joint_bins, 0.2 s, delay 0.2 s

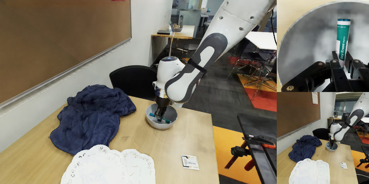R joints -24 49 3 -109 -6 158 -4, 564 -206 28, 0 1 -100, 22 98 1, 17. Camera 513 346 566, 26 -79 -56, -95 -32 1

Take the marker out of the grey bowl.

128 119 128 123 128 124 129 0
